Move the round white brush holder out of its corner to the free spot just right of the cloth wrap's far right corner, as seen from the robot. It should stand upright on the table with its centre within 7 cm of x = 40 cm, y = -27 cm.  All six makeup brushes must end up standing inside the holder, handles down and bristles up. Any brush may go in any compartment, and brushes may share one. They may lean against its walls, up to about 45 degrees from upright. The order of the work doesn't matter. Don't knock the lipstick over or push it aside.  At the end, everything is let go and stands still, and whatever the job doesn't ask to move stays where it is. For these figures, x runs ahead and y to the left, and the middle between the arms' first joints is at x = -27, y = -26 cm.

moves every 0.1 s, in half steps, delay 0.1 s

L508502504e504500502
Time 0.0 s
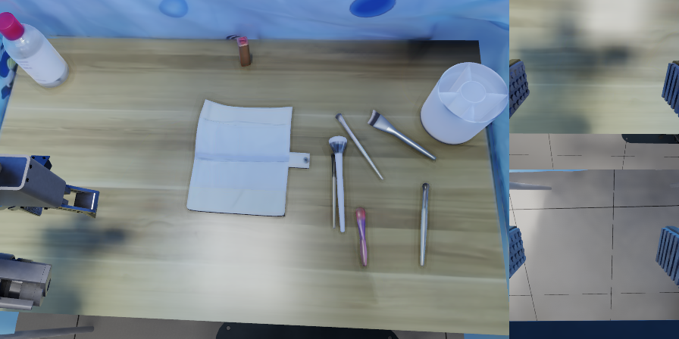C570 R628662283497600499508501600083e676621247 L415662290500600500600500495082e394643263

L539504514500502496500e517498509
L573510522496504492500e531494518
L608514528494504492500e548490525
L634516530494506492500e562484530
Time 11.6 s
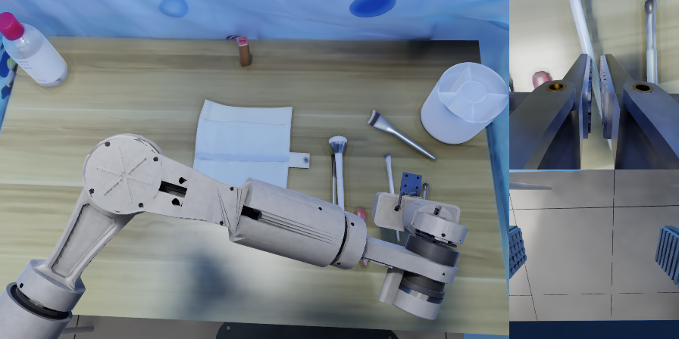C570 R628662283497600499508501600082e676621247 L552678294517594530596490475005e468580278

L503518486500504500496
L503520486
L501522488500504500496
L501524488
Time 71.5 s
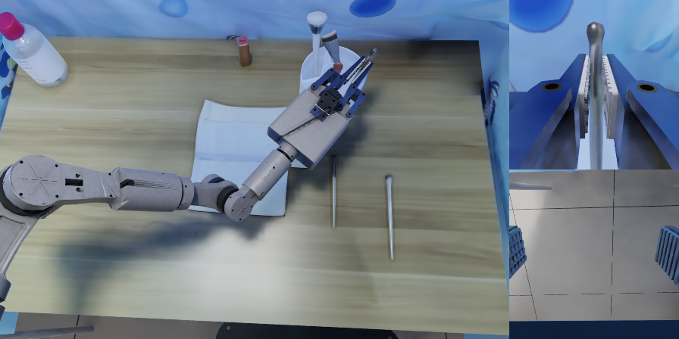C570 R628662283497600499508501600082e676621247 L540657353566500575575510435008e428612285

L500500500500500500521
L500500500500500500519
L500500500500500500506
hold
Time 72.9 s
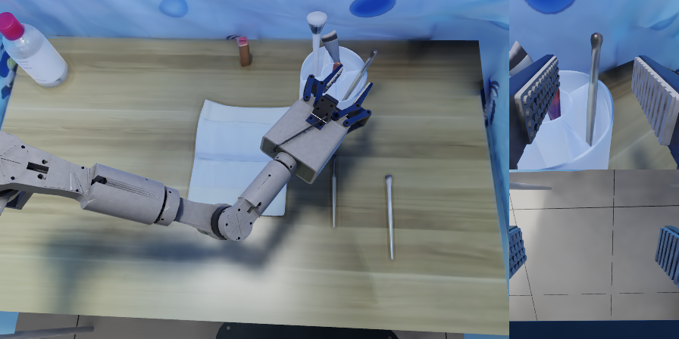C570 R628662283497600499508501600082e676621247 L534655344557524579581503441049e423600289

L511478477466486508500
L513480475469488510500
L513478481471488510500e538436500
L513480481469488510500e538438498
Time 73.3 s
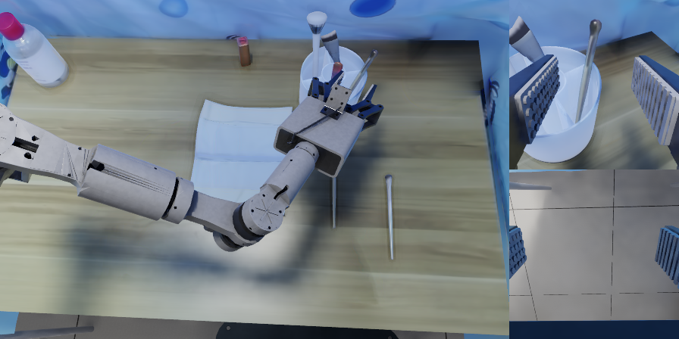C570 R628662283497600499508501600082e676621247 L534652340545548575587495451049e430586290

L511484487482492503500
L508486500
hold
hold
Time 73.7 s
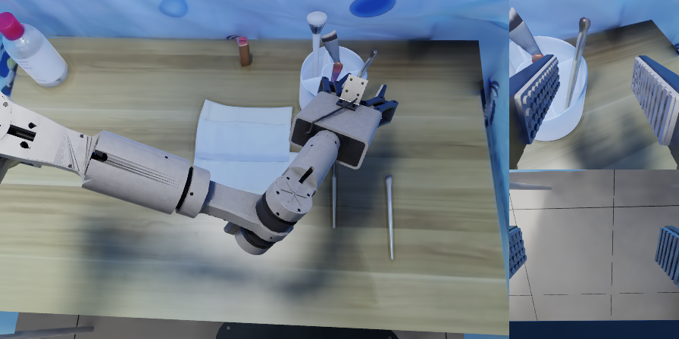C570 R628662283497600499508501600082e676621247 L537649338541557572589492456049e434580290

hold
L502502502e504500500
L507504510498494502500e516506497
L511506519494488504500e534512494
L519512521490484507500e549516489
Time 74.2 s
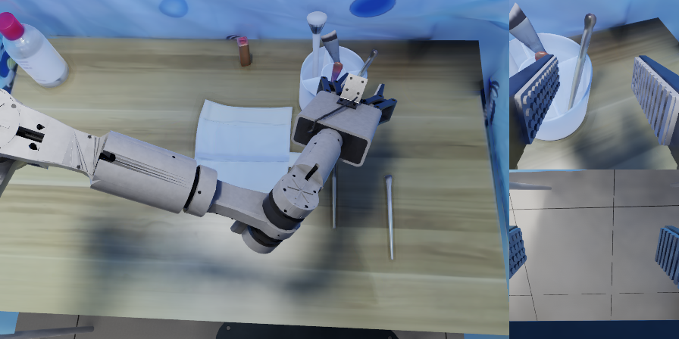C570 R628662283497600499508501600082e676621247 L537651340536559572591493460049e439581289

L523520517486482507500e563520484
L528530502480480507500e571524480
L527542486475478509500e579528473
L532554462468480508500e582530467
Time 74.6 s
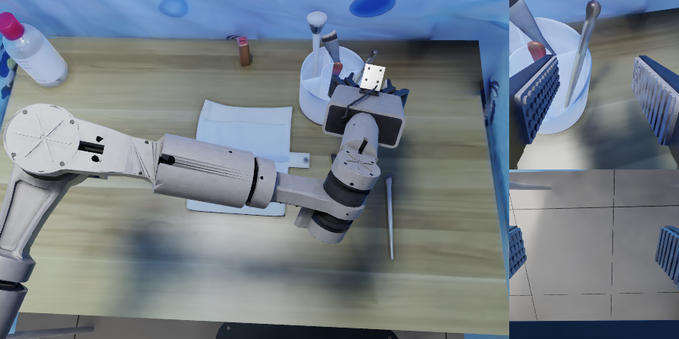C570 R628662283497600499508501600082e676621247 L541657342520571567597495476049e452586285

L533562440462482508500e578530463
L531566418458486508500e576528460
L534570400456490507500e570528456
L534564392456492505500e562528456
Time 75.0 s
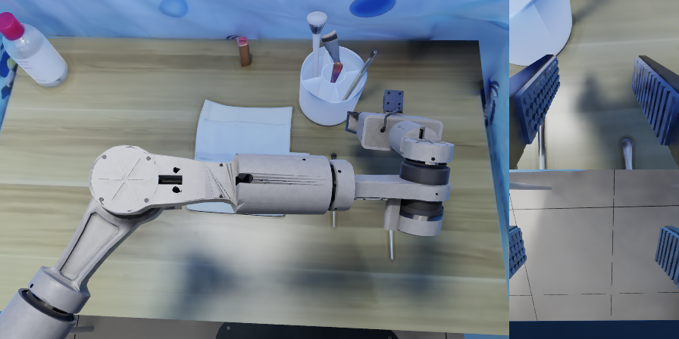C570 R628662283497600499508501600082e676621247 L547671325509589544599496488049e468592277

L530554392460494502500e552524459
L526544400464496502500e542520464
L520532423474498502500e532514470
L513516455486500501500e517508485
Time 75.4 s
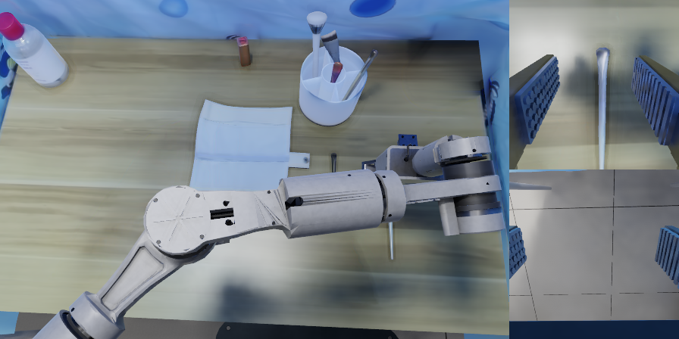C570 R628662283497600499508501600082e676621247 L552680307506598521600495493049e477596270

L503506484e508506494
L498498504e500514496
Le498518498
Le498518498
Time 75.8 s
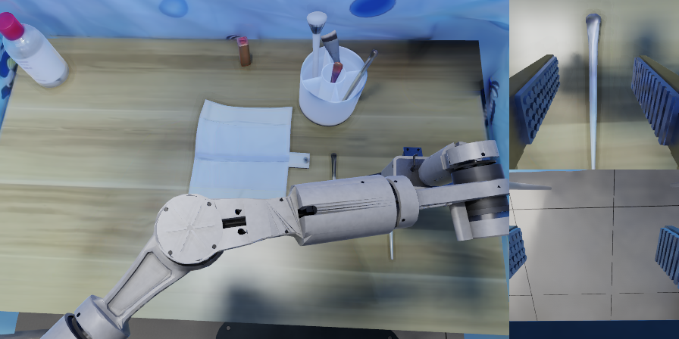C570 R628662283497600499508501600082e676621247 L554682302506598517600496492049e479594268

Le498518498
L500512500500500500476
L500522500500500500476
L498526502500500500484
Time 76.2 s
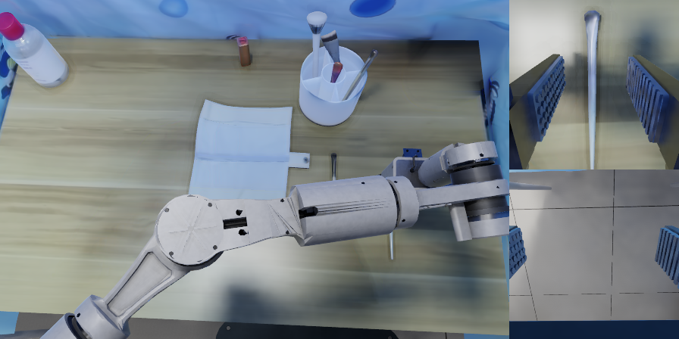C570 R628662283497600499508501600082e676621247 L554683302506598517600495492032e480594268

L498526502
L498524502500500500505
L498520502
L498514502
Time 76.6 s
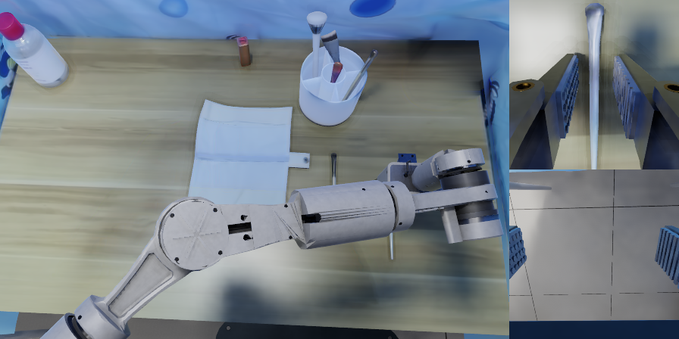C570 R628662283497600499508501600082e676621247 L554689302506599516600495493024e480595268

L498512502
L498506502500500500476
L500502500500500500476
L500500500500500500486
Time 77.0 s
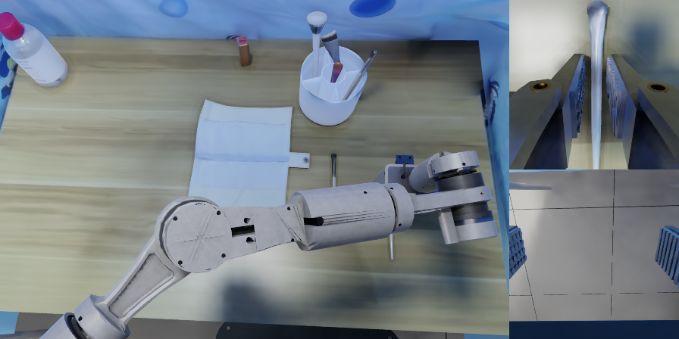C570 R628662283497600499508501600082e676621247 L553690302506598516600495493010e480594267

L500500500500500500495
L500500500500500500495
L500500500502500500495
L496468506
L491438511
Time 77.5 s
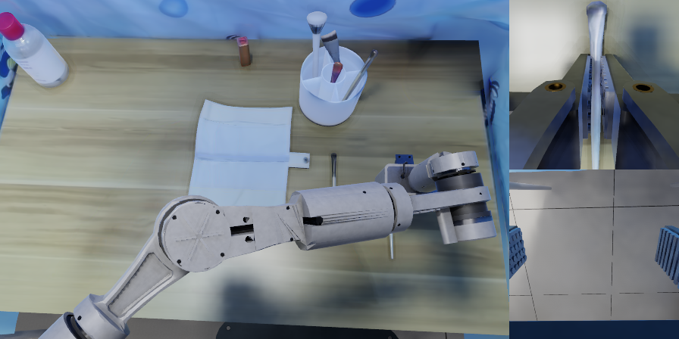C570 R628662283497600499508501600082e676621247 L553690303506598517600495493006e479593268

L487422523516502497495
L482420531532504494495
L474422538536506492495
L468422544536504492495e446414529
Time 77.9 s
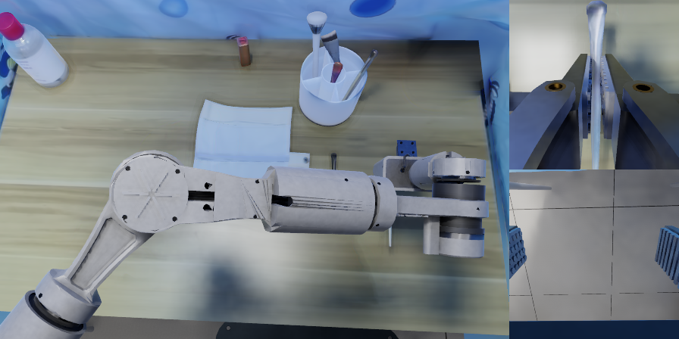C570 R628662283497600499508501600082e676621247 L550674308509595531599493491006e472580275

L464426544536504492495e453424521
L463424550538506492495
L461432548536506492495
L459436554536504492495
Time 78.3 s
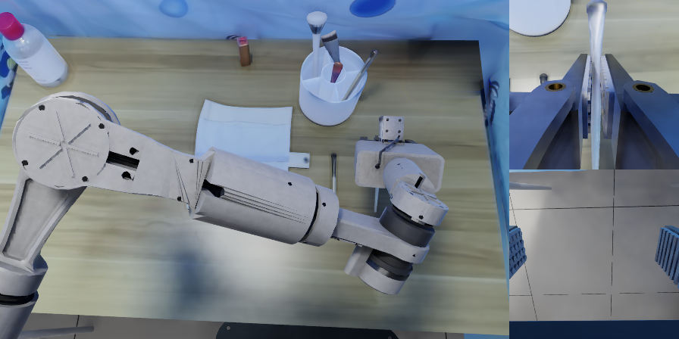C570 R628662283497600499508501600082e676621247 L542657319518580558598490485006e460566281

L457448551534504494495
L457454553534504492495
L455458553534504492495
L457460553534502492495
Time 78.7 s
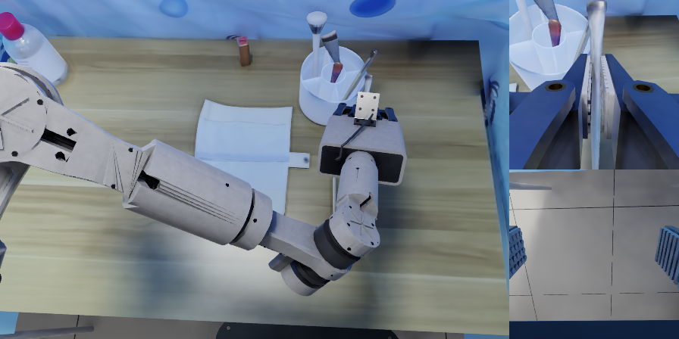C570 R628662283497600499508501600082e676621247 L533645331524560576597489479006e450563284

L459464548534502492495
L459466546534504494495
L462470542534504494495
L466472538534504492495e461546516
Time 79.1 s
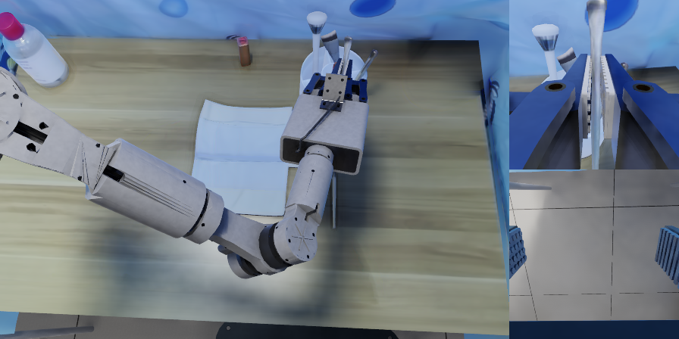C570 R628662283497600499508501600082e676621247 L525635342528536589596490473006e443568287

L472478532534506492495e465554514
L472486528532504492495
L481492517532504492495
L488498509532504492495
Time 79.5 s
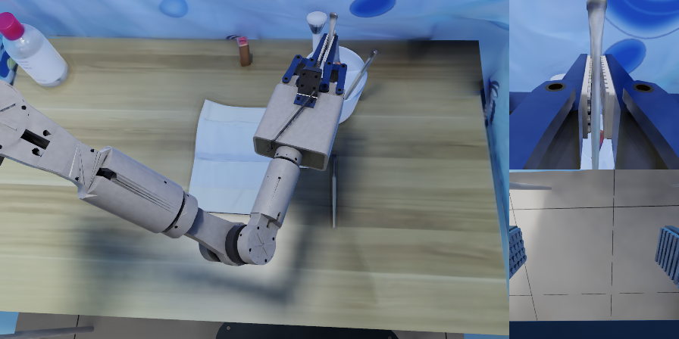C570 R628662283497600499508501600082e676621247 L520631348533513594594492468006e438577289

L492502504534502492495
L496504500534504492495e506580496
L500508498516504497495e496550498
L496510498
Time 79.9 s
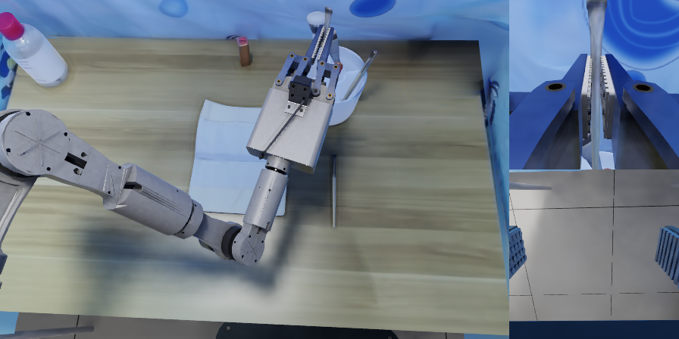C570 R628662283497600499508501600082e676621247 L519630349535488593593495464006e439589289

hold
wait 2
L504510500
L508518500
L506526500
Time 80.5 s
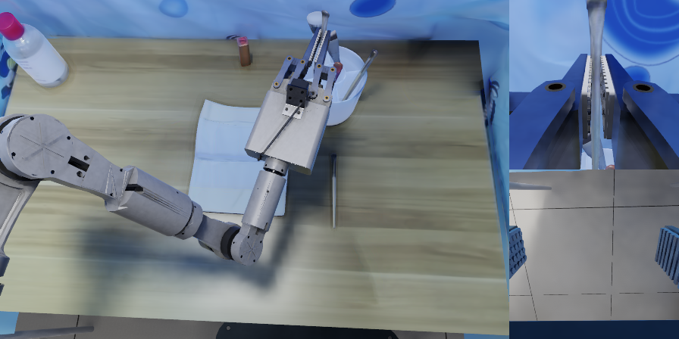C570 R628662283497600499508501600082e676621247 L519631349535488593593495464006e439592289

L502530502496500500495e490528499
L500532502494500500495e484528499
L498520500
L500518500496500500495
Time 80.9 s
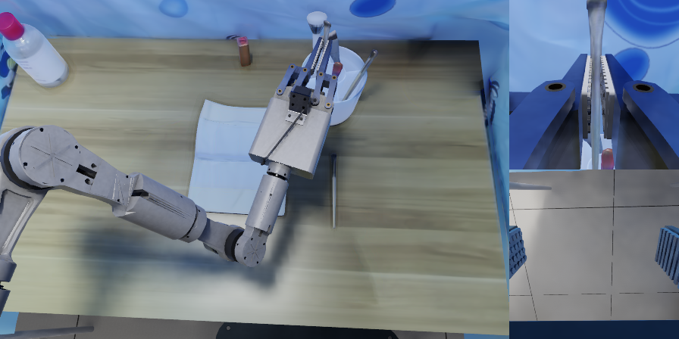C570 R628662283497600499508501600082e676621247 L520637349535490593593494464006e439596288

L502526502494502500495
L502530502494502500495
L500518500e488522497
L500518500496500500495e486526497
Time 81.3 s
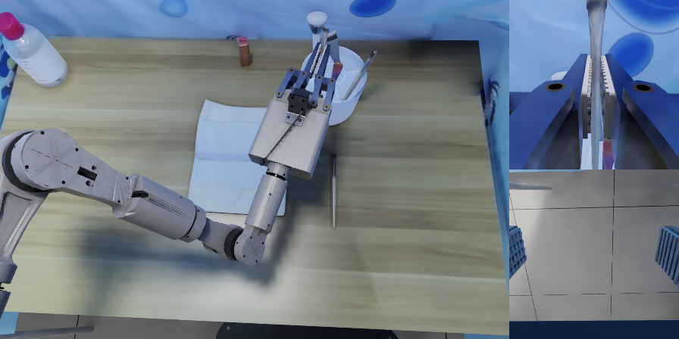C570 R628662283497600499508501600082e676621247 L520641350536493593593494464006e438598288

L500526502
L500528502496500500495
L500520502
L500520500496500498495
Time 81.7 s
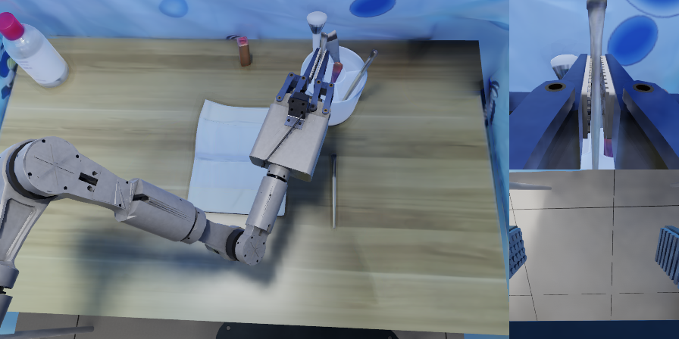C570 R628662283497600499508501600082e676621247 L520646350536496593593493464006e436603287

L500526502494500498495
L500530502494500500495e488524495
L500518500e486522497
L498520500496500500495
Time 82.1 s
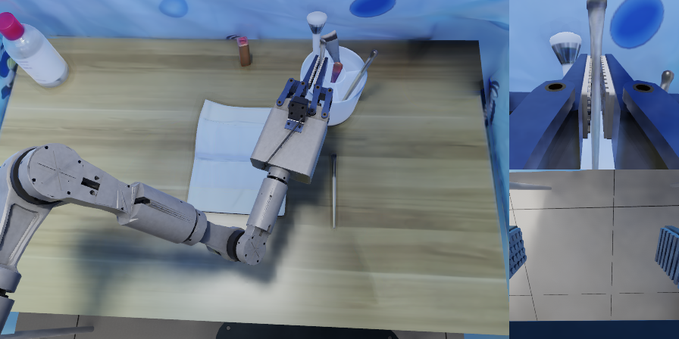C570 R628662283497600499508501600082e676621247 L520651351535499594593492465006e436606286

L502526502494502500495
L500528502
L500520500496500500495
L500514500
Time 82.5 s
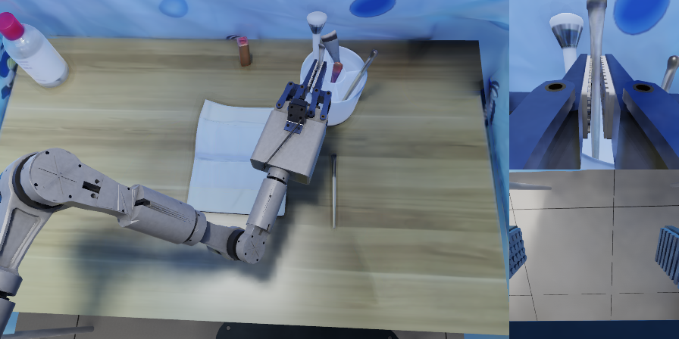C570 R628662283497600499508501600082e676621247 L520655351536501593593490465006e435608286

L502512500e488518495
L502508500498500500522e488518497
L498506498498500498522
L500500500500500498520
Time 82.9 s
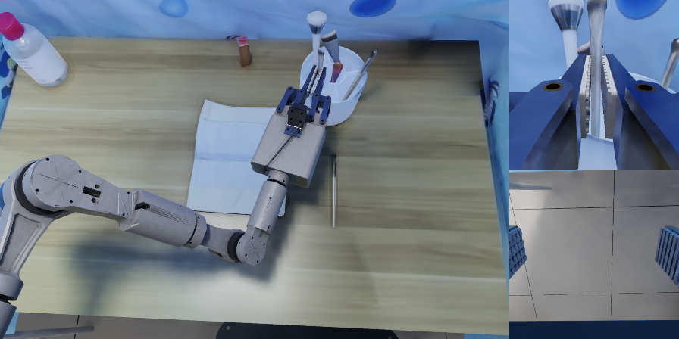C570 R628662283497600499508501600082e676621247 L520658351536503593593490464014e434611285

L500502500498500500506
hold
hold
hold
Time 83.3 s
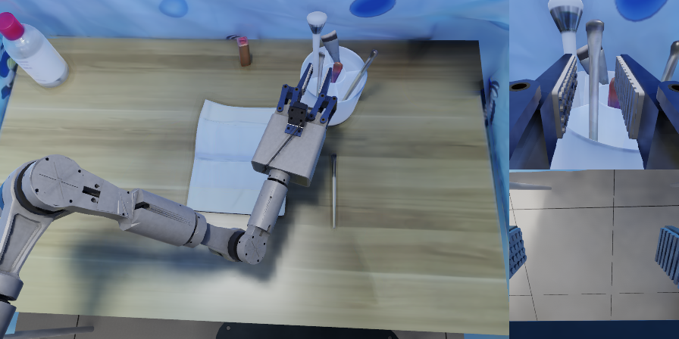C570 R628662283497600499508501600082e676621247 L520658351536503593593490465026e433610285

L493488482
L486476465
L488474459490500503524
L487472455480498505524
L493468456472498506517
